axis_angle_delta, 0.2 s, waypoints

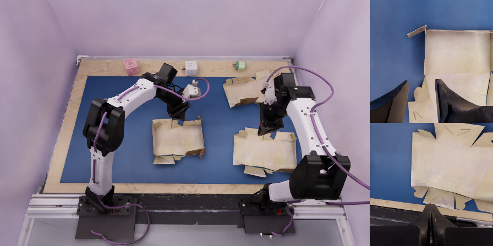R 245 -280 158, 19 17 -97, 0 -98 -18, 0. L 358 9 91, -6 -67 -74, -99 -6 14, 37. Camera -163 6 959, 48 0 -88, 0 -100 0

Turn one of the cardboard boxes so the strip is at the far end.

right position: 0.0 0.0 0.0
left position: 0.3 -1.4 -3.0; rotation: -0.18 -0.88 0.43 1.3; gripper: 3.7
